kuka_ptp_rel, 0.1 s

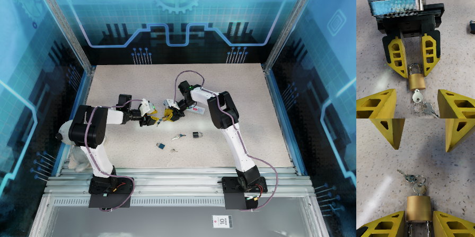R joints 29 146 110 -46 -58 -77, 366 56 13, -34 78 -52, 93 37 -4, 24. L joints -9 106 45 10 54 44, 348 114 59, 24 -85 -46, -96 -27 0, 39. Camera -190 -7 946, 51 0 -86, -1 -100 -1

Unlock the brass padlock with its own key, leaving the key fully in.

R: PTP_REL {A1 0.00, A2 0.00, A3 0.00, A4 0.00, A5 0.13, A6 0.00}
R: GRIP(42.1)
L: GRIP(40.1)
